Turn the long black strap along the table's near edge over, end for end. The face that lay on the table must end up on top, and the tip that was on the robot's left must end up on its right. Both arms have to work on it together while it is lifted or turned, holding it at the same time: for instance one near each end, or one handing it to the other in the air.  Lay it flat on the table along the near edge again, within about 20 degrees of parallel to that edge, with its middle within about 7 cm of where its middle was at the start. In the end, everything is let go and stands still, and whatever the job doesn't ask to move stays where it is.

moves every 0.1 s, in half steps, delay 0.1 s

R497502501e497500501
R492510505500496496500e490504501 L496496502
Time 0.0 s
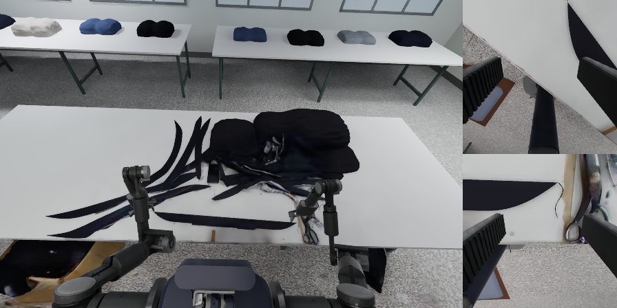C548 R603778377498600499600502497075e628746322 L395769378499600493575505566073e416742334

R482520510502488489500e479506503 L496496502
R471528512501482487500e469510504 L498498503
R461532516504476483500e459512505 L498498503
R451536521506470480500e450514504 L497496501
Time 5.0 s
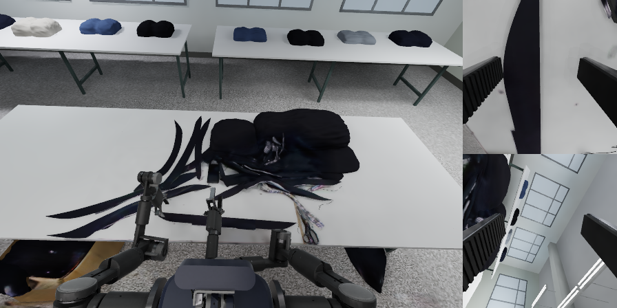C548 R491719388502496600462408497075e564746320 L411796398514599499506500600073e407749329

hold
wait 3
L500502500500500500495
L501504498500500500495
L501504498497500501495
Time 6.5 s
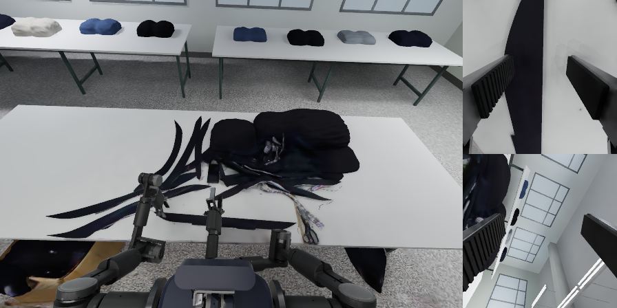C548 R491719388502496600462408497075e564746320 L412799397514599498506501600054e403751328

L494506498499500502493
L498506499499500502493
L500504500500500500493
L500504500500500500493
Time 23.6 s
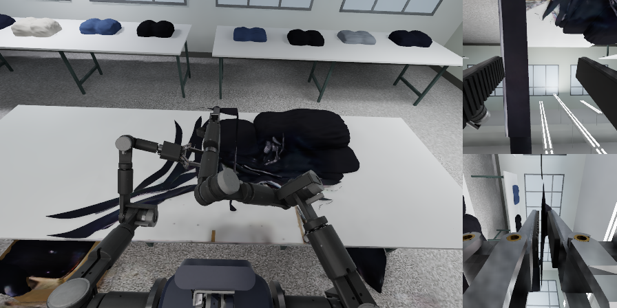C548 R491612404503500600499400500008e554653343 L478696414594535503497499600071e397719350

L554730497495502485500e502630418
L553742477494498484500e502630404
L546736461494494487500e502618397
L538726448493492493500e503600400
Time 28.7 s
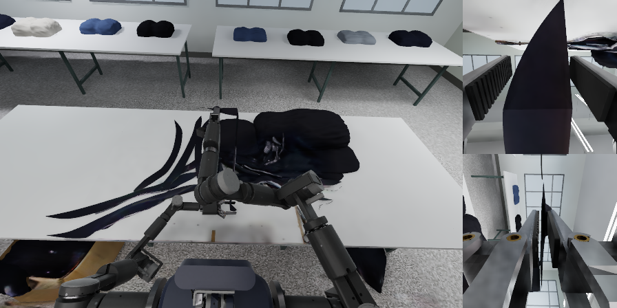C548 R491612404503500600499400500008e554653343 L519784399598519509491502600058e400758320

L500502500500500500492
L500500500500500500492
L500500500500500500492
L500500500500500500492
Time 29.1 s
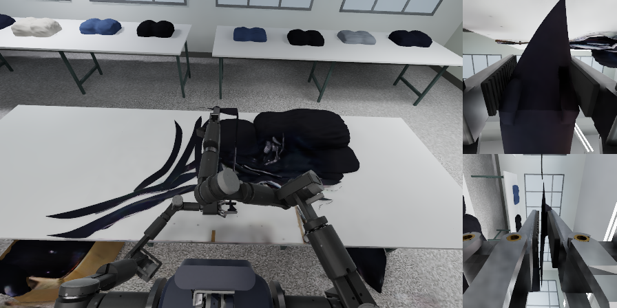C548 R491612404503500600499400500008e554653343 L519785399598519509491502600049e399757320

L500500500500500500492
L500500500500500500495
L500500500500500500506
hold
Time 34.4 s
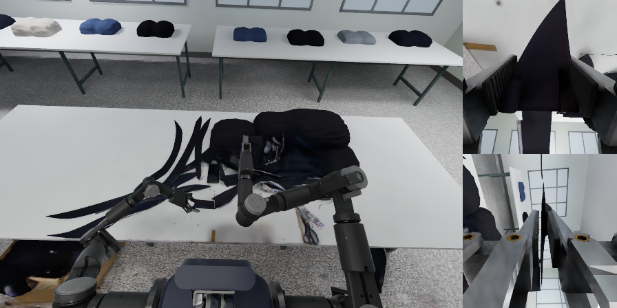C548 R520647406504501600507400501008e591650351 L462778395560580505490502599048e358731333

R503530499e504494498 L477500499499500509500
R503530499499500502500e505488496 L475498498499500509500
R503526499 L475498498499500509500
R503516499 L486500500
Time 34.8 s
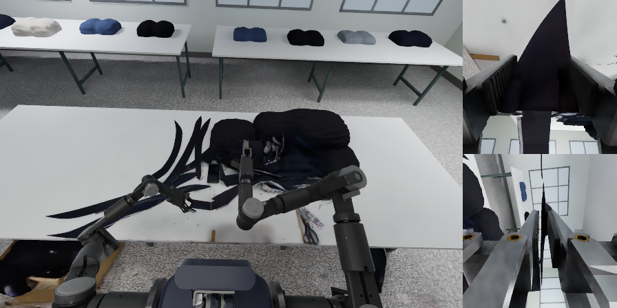C548 R521654406504502600509400501008e592651351 L457778395554584504490501599048e357728335

R503516499499500502500 L486498500501500506500
R501522498500500504500 L478500498500500507500
R501526498 L476500497499500509500
R503526499502500501500 L475500498499500509500
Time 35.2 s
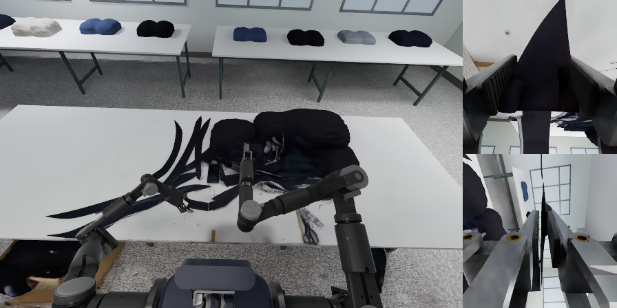C548 R521657406504502600512401502008e593649350 L454778394551586504490501600048e356726335

R503526499501500503500 L477498499499500509500
R501526498 L477498499499500509500
R501526498501500503500 L478498498500500507500
R501526498 L475500498500500507500
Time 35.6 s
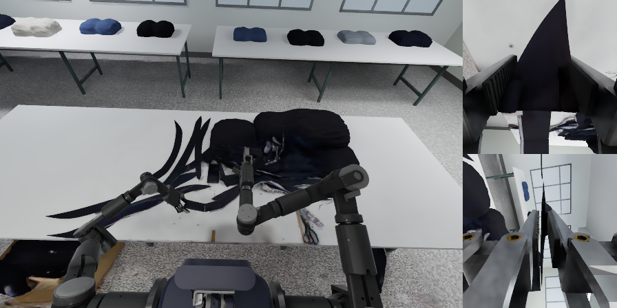C548 R522664405504502600514401502008e592645349 L448777394544589503490501599048e355723336

R501516498 L484500499
R501516498500500500500 L487500499498500506500
R498524499500500504500 L481500497499500509500
R498528499 L479498499499500509500
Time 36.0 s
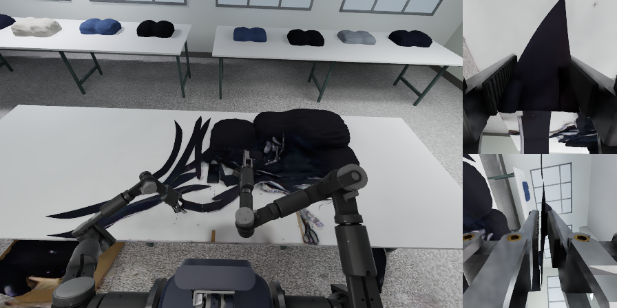C548 R522668405504502600516401501008e591643348 L444777393540592503490501600048e354721337

R498530499499500502500 L479498499499500509500e503500502
R500528500501500503500 L479498499500500507500e503502502
R497530501500500504500 L483498496500500507500
R497530501 L481500497499500509500
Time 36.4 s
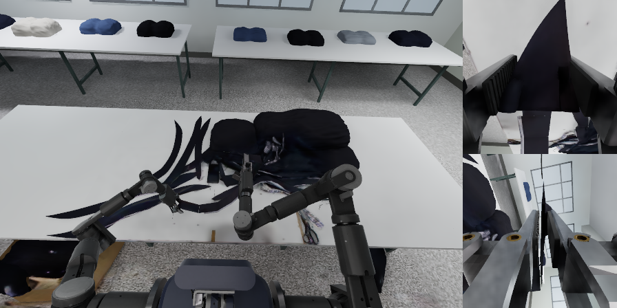C548 R522674405504502600519402502008e589644348 L439777393534594502490501600048e354720338

R498530499498500503500 L481498500500502507500
R500518500 L488498500
R500518500501500503500 L491500499500500504500
R500526500501500506500e491500499 L488502497499500509500
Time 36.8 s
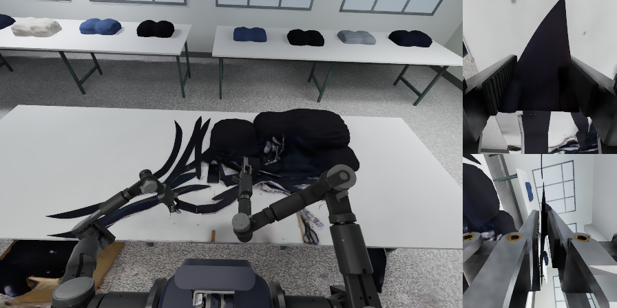C548 R522679405504503600521402502008e588647349 L436777392530596502491501600048e354719339

R500532500e489500498 L487500499499500509500e515506507
R500528500499500502500 L487498499499500509500e516510505
R500530500500500504500 L492498497500500507500
R500530500500500504500 L491500496500500507500
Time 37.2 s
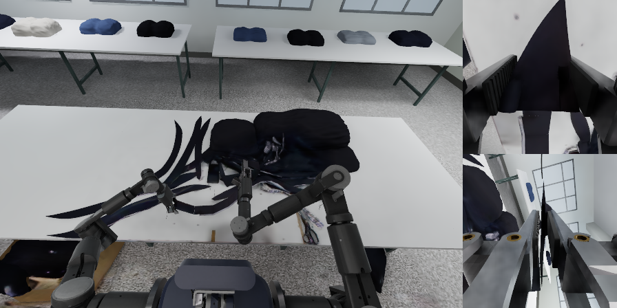C548 R522685405504503600524403502008e586649350 L432777392522597501491501600048e356719340

R500532500500500504500 L487498499499500509500
R500530500500500504500 L487498499499500509500
R500520500e496500500 L494498498e514514500
R501520498498500503500e496500500 L494502498500500504500e519520500
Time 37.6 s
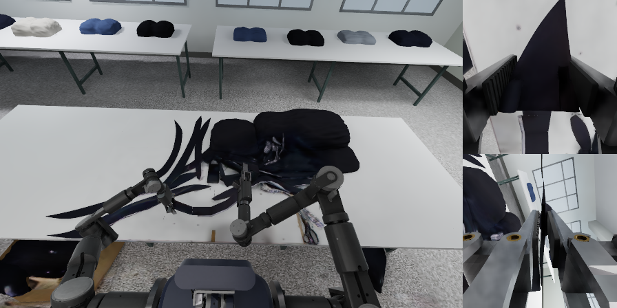C548 R522691405504504600528404502008e585653351 L429777391516599501490500600048e357718341

R503522499500500504500 L498504496498500506500
R503528499500500507500 L492504497500500507500
R503532499500500507500 L491504496499500509500
R503532499498500506500 L491502496499500509500e521514504
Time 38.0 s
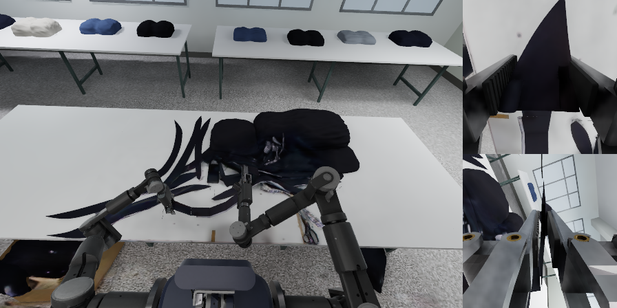C548 R523695405504504600532405502008e585655352 L428778391512599501490500600048e360720341

R503530499498500506500 L492502497500502507500e523520501
R503530499498500506500 L496504495498502506500
R503532499498500506500 L492504497497500508500
R503520499 L496502500
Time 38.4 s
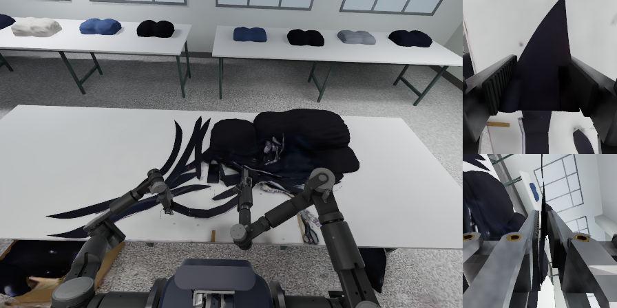C548 R524701405504505600537407503008e585660353 L425778390505600500491501600048e364722342

R504520498500500504500 L497502498500500504500e520518499
R506524499500500507500e501510503 L492502497500500507500e525524497
R507530500498500506500e501512503 L499506494498500506500
R506528499498500506500 L498506496498500506500
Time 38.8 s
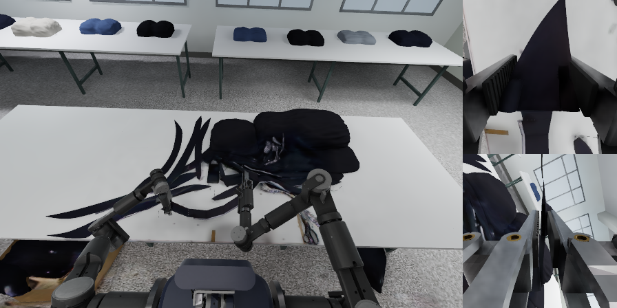C548 R525706405504505600541409503008e585663354 L423778390500600500491500600048e367724343

R506528499499500509500 L495504497500500507500
R506530499499500509500 L493504496500500507500e523518498
R508532498498500506500 L493504496500502507500e528524497
R508532498498500506500 L499506494498502506500
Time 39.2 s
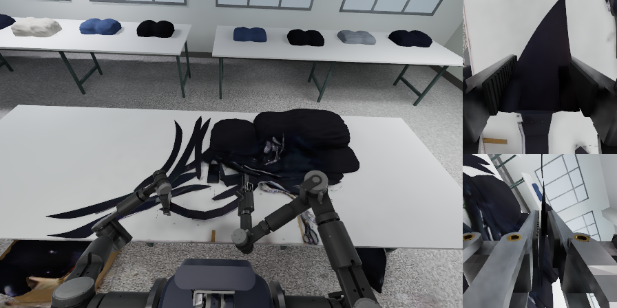C548 R525711405503506600547412503008e585668354 L421779390494600500491500600048e370725343

R506520499 L499504497
R506520499500500504500 L498502499500500504500
R508524498499500509500 L495502497498500506500e525520497
R512528500499500509500 L495502497498500506500e530526493
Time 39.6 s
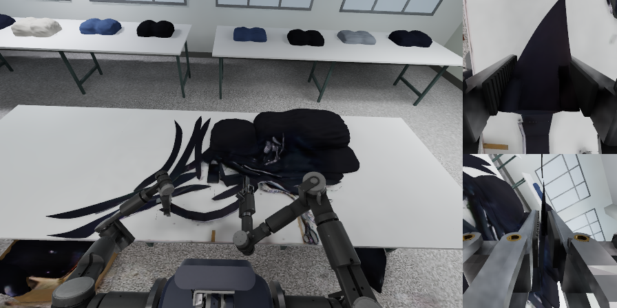C548 R527716405503506600551414504008e586672355 L420780389490599499492500600048e373727343

R512528500499500509500 L504506493
R511530498497500508500 L500506496500500504500
R511530498497500508500 L495504497500500507500
R510530499499500509500 L496502495498500506500e527518496
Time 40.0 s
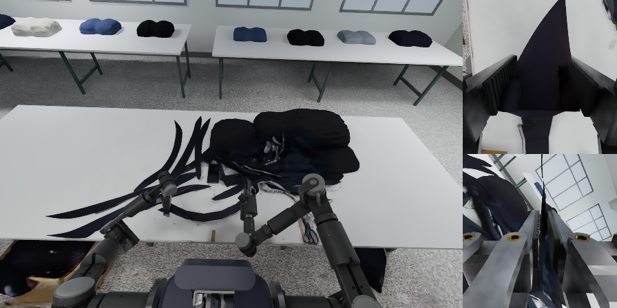C548 R529721405503507600557418504008e588676356 L420780388486599499491500600048e377730342

R510528499499500509500 L495504497498500506500e530524493
R508520498 L505506496
R510518499500500504500 L502504497499500502500
R512522500499500509500e503510499 L498502496500500504500
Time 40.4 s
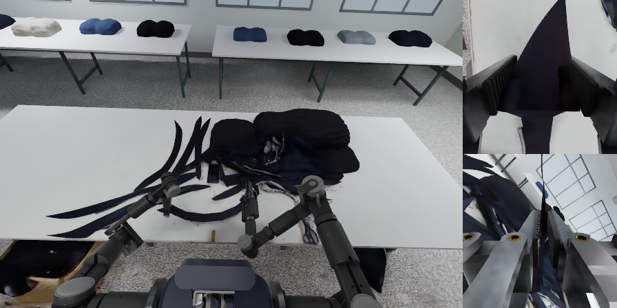C548 R531726404502507600561421504008e590680356 L419781388482598498492500600048e381733342

R513528499499502509500e504512500 L496502495e523518493
R513526499499500509500 L498504496500500504500e527522491
R513528499499500509500 L502506497500500504500
R516526498499502509500 L500504496500502504500
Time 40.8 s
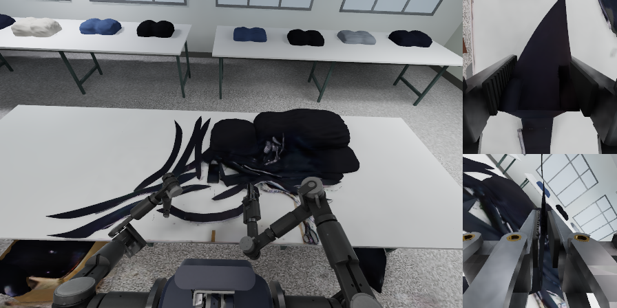C548 R533731404502508600567426505008e592683356 L418781388479598498491500600048e384735341

R514528497499500509500 L496504495500500504500
R513524499497500508500 L498504496500500504500e520514494
R514524500497500508500 L498504496e523516493
R516524498499500509500e506506499 L502506494498500503500
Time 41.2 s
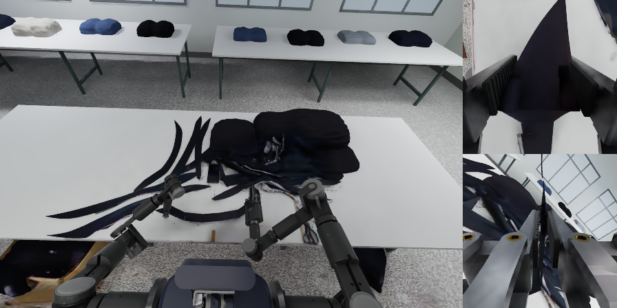C548 R536735404502509600571430505008e594687356 L417781387475597499492499600048e386736341

R518526497499500509500e504506500 L498504496
R514522500501500510500 L498502496500500504500
R516526498498500511500 L498502496
R517528496498500511500 L498504496500500504500e519512493
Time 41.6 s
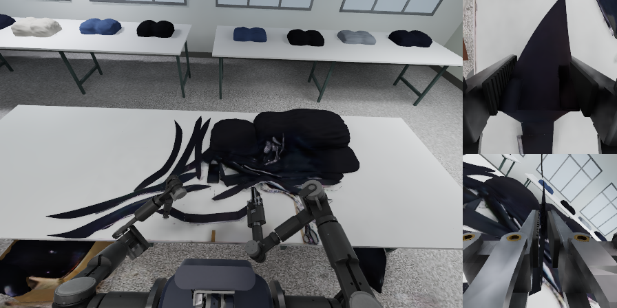C548 R539741404501509600577437505008e597689355 L416782386473596498492500600048e388737340

R518524497499502509500 L497504498e522514492
R511518498e497498501 L503504495
R511516498500500507500e496494502 L500502496499500502500
R513518499501498510500 L498502496500500504500
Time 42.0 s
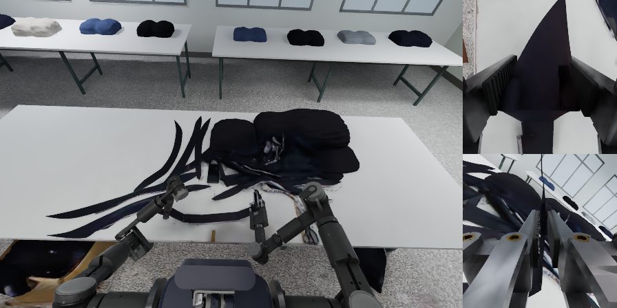C548 R542745403501510599581442505008e599692355 L416783386471596498492500600048e390739339

R518522497499500509500 L498504496
R521524497498500511500 L499504497500500504500
R520524499498500511500 L498502496e515508495
R523524498498502511500e504502500 L498502496500502504500e513510494
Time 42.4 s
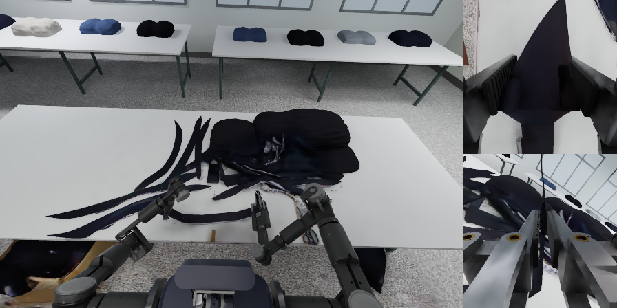C548 R545749403499510599586449506008e602694355 L415783385468595498492500600048e391739339

R518520497499500509500e497496501 L500504496
R515518495500500507500 L499502497
R517518496500500512500 L498502496499500502500
R519522496498500511500 L498504496500500504500
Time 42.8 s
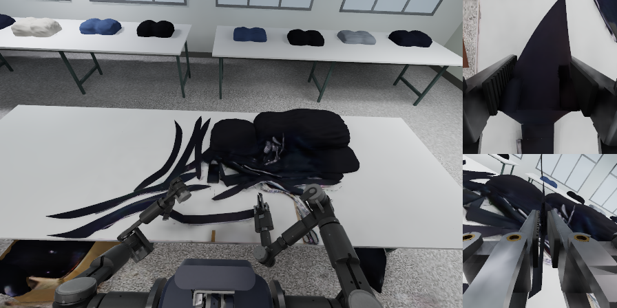C548 R549753402499511599590456506008e604695354 L415783385466594498492500600048e392740338

R524522496498500511500 L499504497
R522522495500500512500e507502500 L498504496498500503500
R524522496499502509500e502500501 L498502496e512508496
R514514497500500507500 L499502497501500503500e512508493
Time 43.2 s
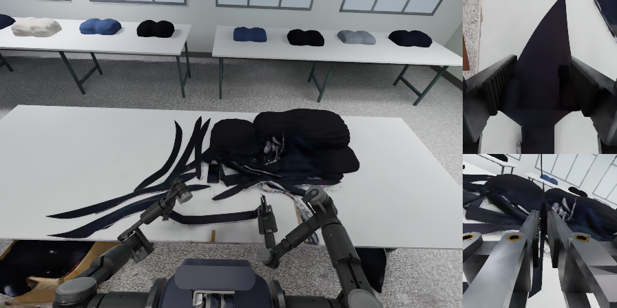C548 R554757402498512599593464506008e608697354 L414784384463593497493500600048e393741338

R517514496499500509500 L502504497
R522518495498500511500 L498504496501500503500
R525518495500500512500 L498502496
R525518495500500512500e507500500 L499502494498500503500
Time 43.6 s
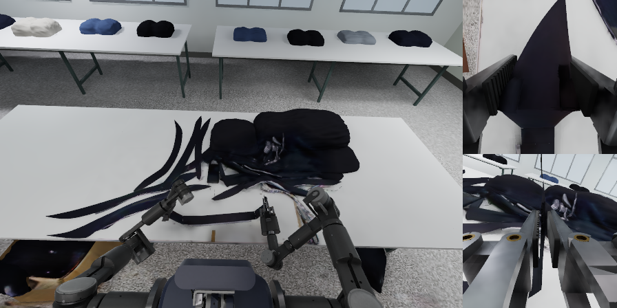C548 R557760401497511599596472506008e610698353 L414784384462592497492500600048e394742338

R526520493498500511500e504498500 L498502496
R522518492498500511500 L499502497501500503500
R514510497500500507500
R517512496500500507500 L499502497
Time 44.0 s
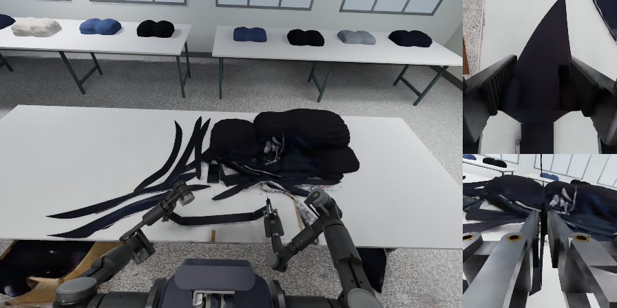C548 R562763400496512599598480506008e613699352 L413785383460592497492500600048e395742338

R520514494500500512500e508500498 L498504499499500502500
R526516493499502513500e510500499 L497504498500500504500
R523514493499500513500 L498502496
R526514493499500513500 L499502497
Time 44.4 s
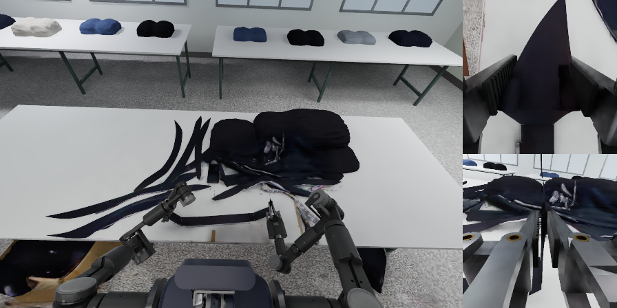C548 R565766399495512599599488506008e615700352 L413785383458591497492500600048e395742337

R523512493499500509500 L499502497499500502500
R522512492498500511500 L499502497e510506495
R524512492499500513500e511498498 L498502499500500504500e510506495
R526512493499500513500 L500504496
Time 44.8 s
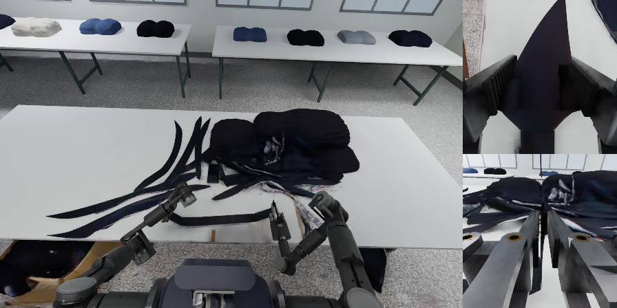C548 R571768397494512599600499506008e619701350 L412785383457590497493499600048e396742337

R526512493499500513500 L499502497
R526510493499502513500 L499502497499500502500
R522514495499500513500 L498502496
R521518497499500516500 L498502499
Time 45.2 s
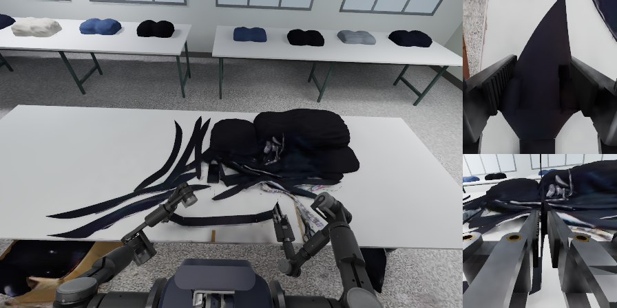C548 R576770396493512599599511506008e623701349 L412786382455589497492500600048e396743337

R525520497497500515500 L498504499501500503500
R525520497499500513500
R523516498500502512500
R520518499499500513500 L499502497
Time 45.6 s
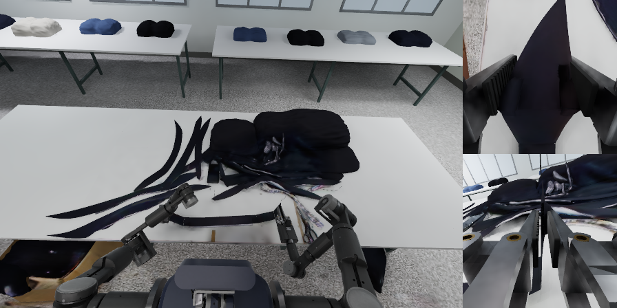C548 R580774396491512599597522506008e628703347 L412786382454589497493500600048e396743337

R522520500499500516500e545518474
R524522499499502516500e554522468 L498502499
R529522500496502517500 L498502499499500502500
R523516498498502511500
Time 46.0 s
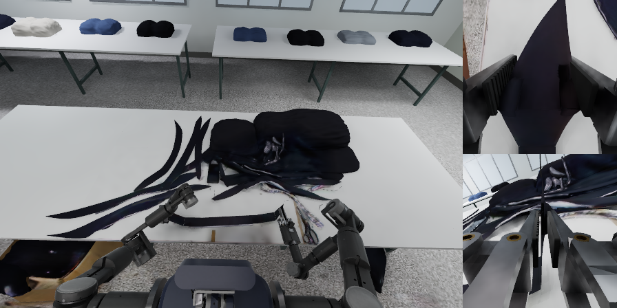C548 R584778396489512599594534506008e636707342 L412786381454589497493500600048e396743336

R521512501501502503530e539516473
R521518504500500500530e546518465
R533520504500502500522
R528520504500502500505
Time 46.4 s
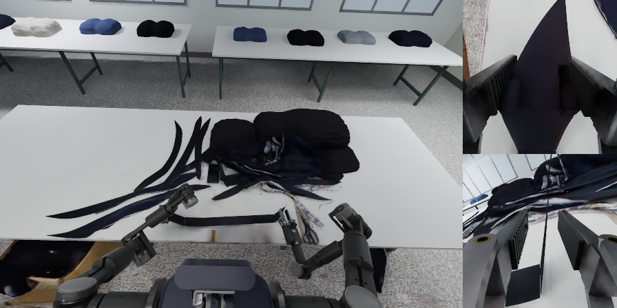C548 R588781396489512599593537506035e643709337 L412787381454589496493500600048e397743336

R524518503
R524518503e538512467
R524518503e545516460
R528516504
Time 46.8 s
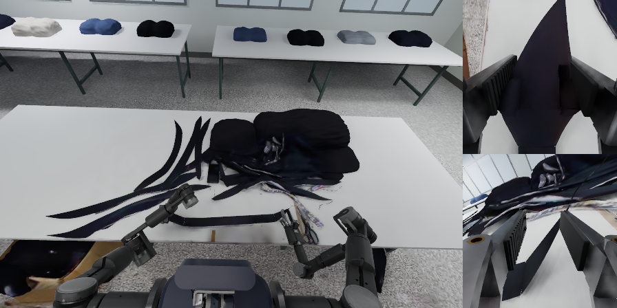C548 R592785397489511599592538506037e647711334 L412787381454589496493500600048e396743336

R521508490499500497508 L496508500
R512498477500500496508 L493516500
R512496474499500494506e528508471 L491520499501500503500
R509498475e532508468 L491520499
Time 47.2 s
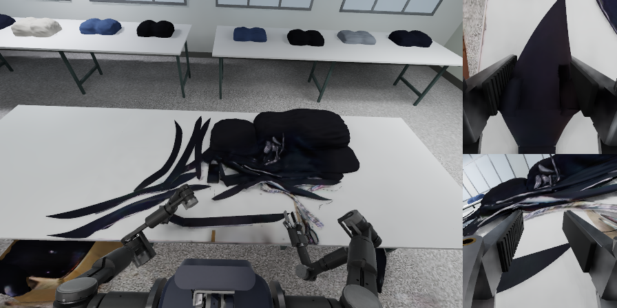C548 R596785395489511599593535506043e651712330 L411788381453588497493500600048e396744336

R519498474499502497500 L491520496
R513498473502502494500 L491518496
R510498473500500496500 L491518499
R507500478498500496500e515502484 L493514500499500502500
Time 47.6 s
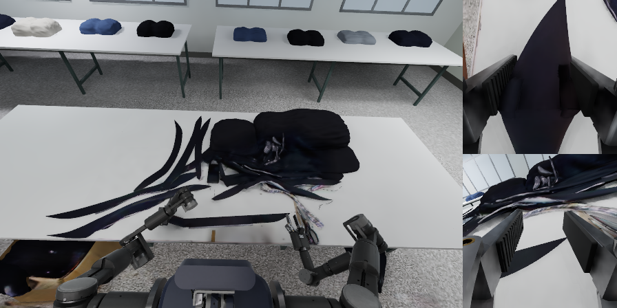C548 R598784390490511599594532506043e655713326 L409792381453588497493500600048e394745334

R505492484499500490500e512498489 L491518499e502510489
R505488484501500487500 L489524498501500503500e501514487
R503486485501500484500 L489526495
R503486485501500484500 L486526496498500503500
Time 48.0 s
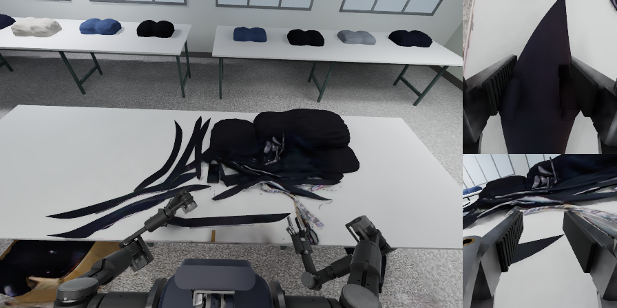C548 R599783386491512599596526506043e657713324 L407796381451587497493499600048e394747333

R499490490502500489500 L489518498
R498496496 L496506500500500500523
Re489494514 L498498499500500500523
Re486492517 L500496500500500500518
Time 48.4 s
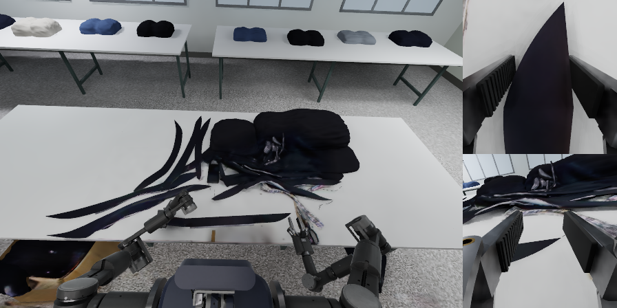C548 R600781384492512599598517506043e657713324 L406799381450587496492500600052e393748331

R494500501 L502494501500500500506
L500484500
L500474500
L501472503500500500506
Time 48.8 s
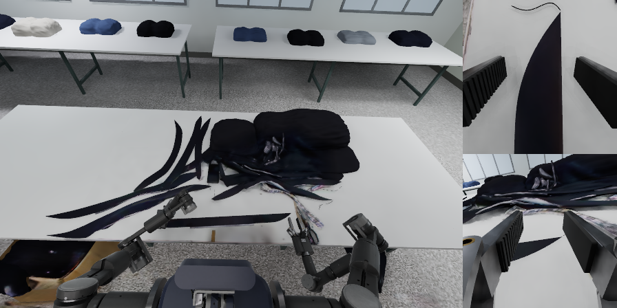C548 R599781384492512599598517506043e655712326 L405797380449586496492500600068e393748332

Re488492516 L501472506501500498506
Re486492517 L500472507501500498505
R497498501 L501472506
R500500500 L501472506
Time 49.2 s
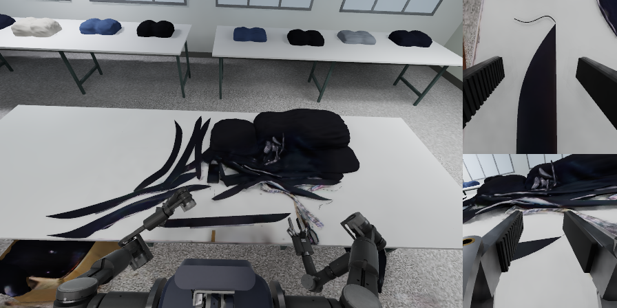C548 R599781384492512599598517506043e653712328 L405791381449586496492500600072e393746334

L501476506
L500482504
Re488492516 L500484504
Re485492516 L498484506500500496500
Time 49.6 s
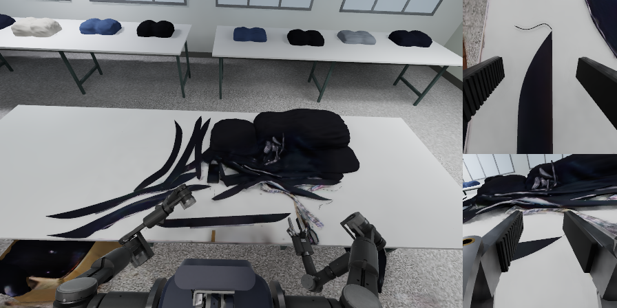C548 R599781384492512599598517506043e653712328 L405787382450586496492500600072e394744336

L497484508
L497486508502500497500
L498488506
L498488503499500497500
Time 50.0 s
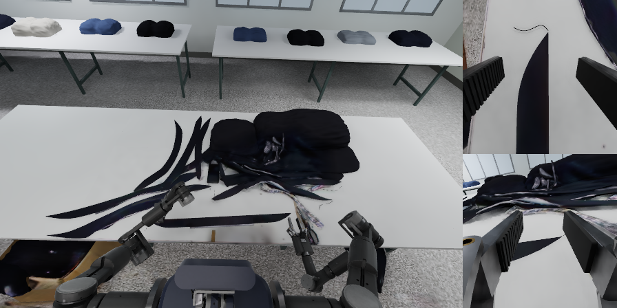C548 R599781384492512599598517506043e652711330 L405784383452588497492499600072e393742337

L498490503
Re490494512 L498490506500500496500
Re490494512 L500492504
L498492503
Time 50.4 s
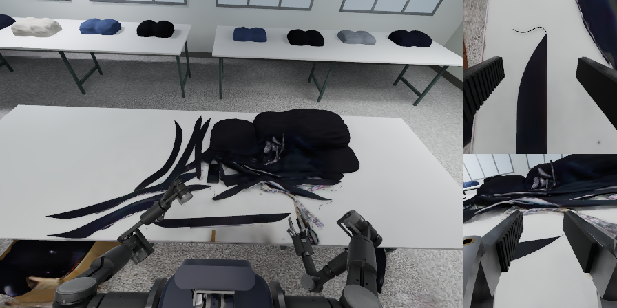C548 R600781384492512599598517505043e651711331 L405782384454589497493500600072e393742337

L498492503
L498494503
L499494502501500498500
L499494502
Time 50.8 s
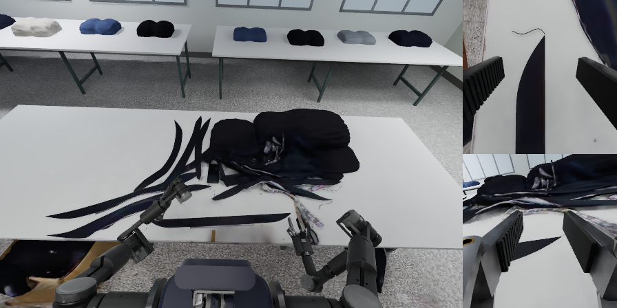C548 R599781384492512599598517506043e650711331 L404781385455589497493500600072e392741338

L498496503
L499496502499500497500
Re492494509 L501496503
Re492494509 L500494504
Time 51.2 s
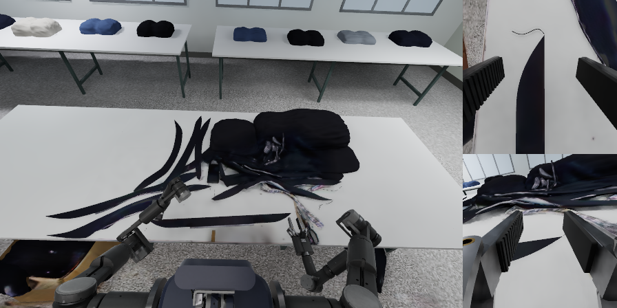C548 R599781384492512599598517506043e650711332 L404780385456590497493500600072e392740338

L499494502
L499496502
L499496502501500498500
L499494502
